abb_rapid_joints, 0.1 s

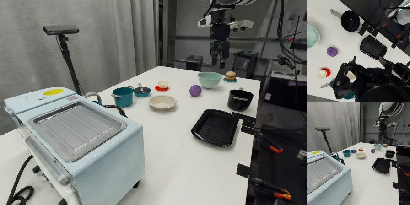R joints -1 -7 -23 -129 -2 115 -54, 428 -190 240, -12 5 -99, -53 84 11, 88. Camera 294 533 427, 48 -74 -47, -84 -54 -2
MoveAbsJ [-0.7,-7.0,-22.8,-128.9,-2.2,115.3,-54.3], vmax, fine, tool0;
g_MoveTo 87.6;

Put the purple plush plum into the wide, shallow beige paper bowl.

MoveAbsJ [-0.9,0.3,-24.8,-122.4,0.3,117.1,-65.4], vmax, fine, tool0;
